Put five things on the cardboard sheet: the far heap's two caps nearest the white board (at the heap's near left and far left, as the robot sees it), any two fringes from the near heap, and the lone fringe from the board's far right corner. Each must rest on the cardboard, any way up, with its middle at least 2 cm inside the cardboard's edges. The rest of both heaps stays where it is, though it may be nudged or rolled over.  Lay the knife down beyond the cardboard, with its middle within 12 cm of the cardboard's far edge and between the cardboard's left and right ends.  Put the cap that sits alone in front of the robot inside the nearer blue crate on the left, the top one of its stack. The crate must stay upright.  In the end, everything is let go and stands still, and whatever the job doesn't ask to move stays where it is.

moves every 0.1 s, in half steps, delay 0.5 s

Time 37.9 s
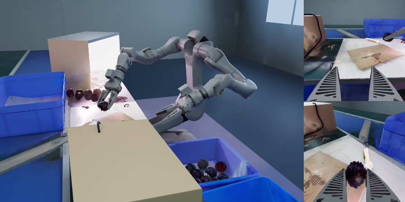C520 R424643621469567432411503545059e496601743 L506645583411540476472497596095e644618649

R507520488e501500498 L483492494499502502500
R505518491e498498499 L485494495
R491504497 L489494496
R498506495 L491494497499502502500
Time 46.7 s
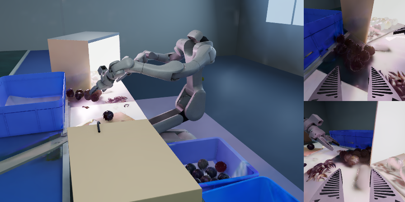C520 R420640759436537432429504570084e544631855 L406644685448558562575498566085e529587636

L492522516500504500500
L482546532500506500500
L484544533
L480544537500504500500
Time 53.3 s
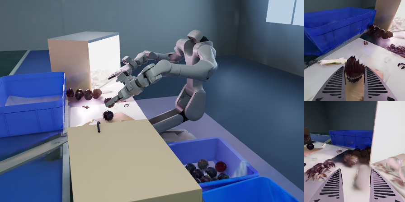C520 R420640760436537433429503570084e544631855 L441635608430558541549498587057e568579616

L506536494
L504540499
L505540498e498504499
L503532499e497500501
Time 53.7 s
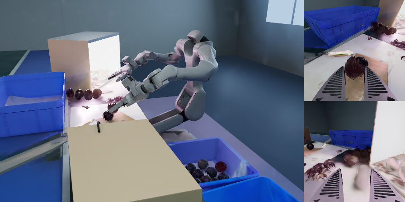C520 R420640760436537433429503570084e544631855 L447640597428558539547498588057e569580616

L498514493
L499514496
L501516498
L500516500
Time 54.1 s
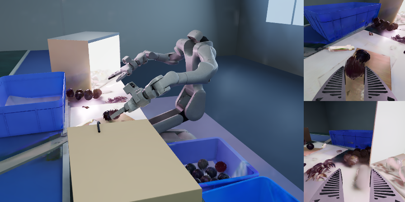C520 R420640760436537433429503570084e544631855 L448648595429559539547498588057e568582616

L499514502
L499514502
L500514500
L500514500
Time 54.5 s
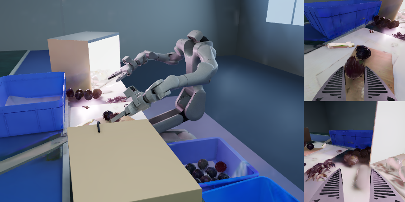C520 R420640760436537433429503570084e544631855 L449651594429558539547498588057e567583616

L499510502500498500529
L499506502500498500529
L502504501500500500517
hold
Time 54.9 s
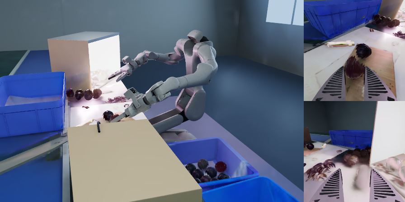C520 R420640760436537433429503570084e544631855 L449653594429558539547498588057e567584616

hold
hold
hold
hold
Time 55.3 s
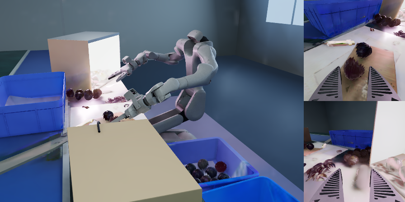C520 R420640760436537433429503570084e544631855 L449655594428558539547499588083e567584616

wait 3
L500452500
L500406500
L472404518499496497500
L447426540496494494500
L439460550496496494500
L442484549495498496500
L446498549496496494500
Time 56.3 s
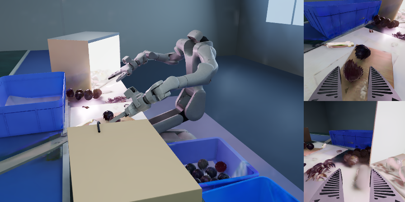C520 R420640760436537433429503570084e544631855 L449652595429558539547498588084e567583616

L462500535
L462502535497498497500
L455504541498496495500
L449502552498494495500
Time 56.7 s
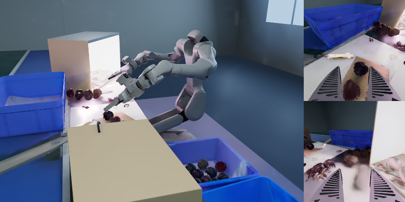C520 R420640760436537433429503570084e544631855 L439637603429561536544498590084e566577616

L464500536497496497500
L466502541497496497495
L458504546498492495495
L453504560499494496490
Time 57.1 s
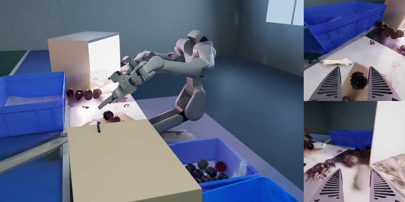C520 R420640760436537433429503570084e544631855 L432637610430563534542498591084e561577617

L465502543499496497490
L469506544499494497490
L462508552499490497490
L460516564498490495490
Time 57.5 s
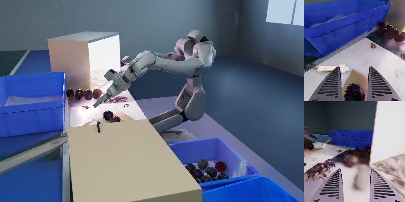C520 R420640760436537433429503570084e544631855 L422638619431566529538499592081e554577620

L475514546499494496494
L474512548499496496500
L467516552499490496500
L462516565499490496500
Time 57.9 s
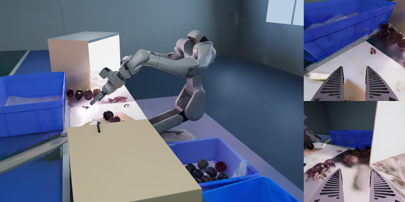C520 R420640760436536433429503570084e544631855 L414638629431567525533499594065e548578623

L476518549499494496500
L476514549499494496500
L468516552499490496500
L464518566499490496500
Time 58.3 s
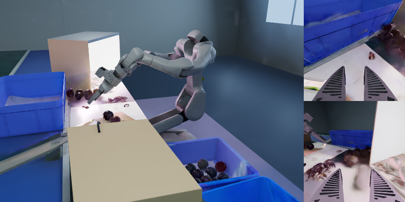C520 R420640760436536433429503570084e544631855 L408641637431569521528499596057e542580626

L475516551499494496500
L480514544499496496500e473486528
L480508533499494497500e475482527
L476496525498494499500
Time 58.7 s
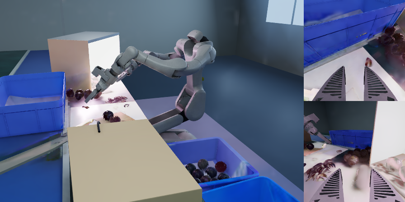C520 R420640760436536433429503570084e544631855 L400642648431571515521499598057e533582633

L481500523
L486502522498498499500
L489502513
L491500512498496499500
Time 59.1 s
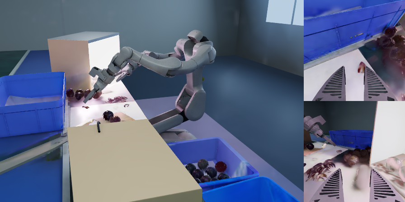C520 R420640760436536433429503570084e544631855 L395646659433573512516498599057e526583640

L492500505
L497502509e495478507
L495500507e496476505
L489488490
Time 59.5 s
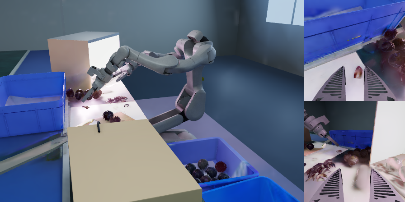C520 R420640760436536433429503570084e544631855 L392647663433573510513499599057e522581644

L492496497498496499500
L496500501
L499496502
L501498498
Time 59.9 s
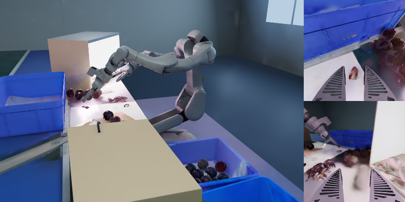C520 R420640760436536433429503570084e544631855 L391648667433574510513498599057e521580647

hold
hold
L492526505500502500495
L485554512500506500495
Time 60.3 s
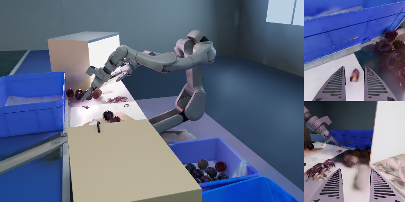C520 R420640760436536433429503570084e544631855 L390647667433574508511499599057e520578648

L485552512499506502489
L492542505499502502490
L497544501
L501532498498500499489
L501514496498500499495
